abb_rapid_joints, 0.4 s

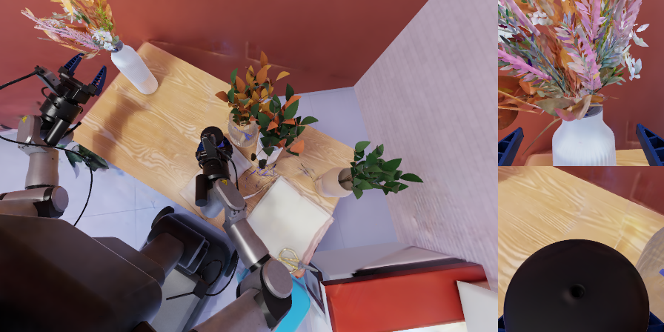R joints -37 -36 63 -95 1 29 -39, 449 28 106, 64 56 -53, 65 -76 -1, 74. L joints -3 19 42 -75 -59 -46 16, 456 490 257, 99 -5 12, -5 -100 0, 95. Camera 290 -219 850, 18 10 -98, 48 -88 0
T_ROB_R: MoveAbsJ [-37.5,-35.9,62.9,-95.4,1.3,29.4,-38.8], vmax, fine, tool0;
T_ROB_R: g_MoveTo 74.4;
T_ROB_L: MoveAbsJ [-3.3,19.1,41.7,-75.5,-58.6,-45.9,16.1], vmax, fine, tool0;
T_ROB_L: g_MoveTo 95.2;

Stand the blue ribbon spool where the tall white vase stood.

T_ROB_R: MoveAbsJ [-41.7,-32.0,64.5,-89.8,-1.3,28.6,-39.6], vmax, fine, tool0;
T_ROB_R: g_MoveTo 33.6;
T_ROB_L: g_MoveTo 95.7;
